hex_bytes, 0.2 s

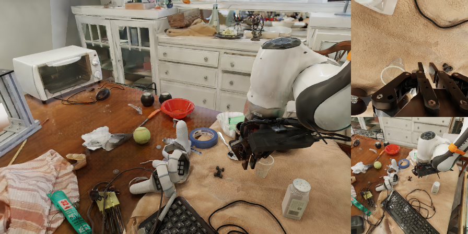R 201 444 481, -1 100 8, -99 0 -12, 18. Camera 523, -1 51 86, 100 2 0

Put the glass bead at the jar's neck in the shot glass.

7436CB7BD7E788265EFFF
